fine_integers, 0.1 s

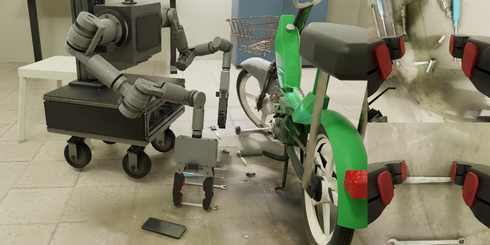R 413 -302 22, 1 -24 -97, -100 -7 0, 106. L 371 325 158, 7 -45 -89, -12 88 -46, 106. Camera 894 -1741 945, -32 88 -34, 94 34 0
41344,-30159,2224,21660,-20259,2554,10600,37110,32505,15760,-2079,30109,-7309,10600

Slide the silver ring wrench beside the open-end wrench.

41028,-26742,2226,22341,-19785,2442,10573,37119,32512,15769,-2079,30107,-7307,10564
